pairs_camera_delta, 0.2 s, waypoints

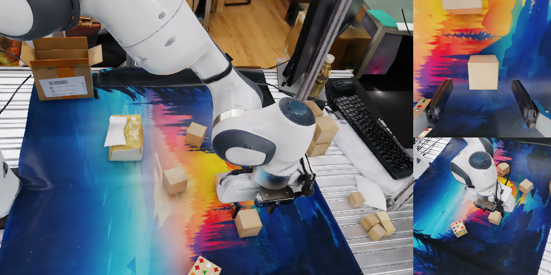R 109 175 827, -14 68 72, 97 -6 25, 81. Camera 778, 14 -68 -72

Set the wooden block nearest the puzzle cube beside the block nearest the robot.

position x=+0 y=+15 z=+15 rotation rx=+0.0 ry=+0.2 rz=-0.2
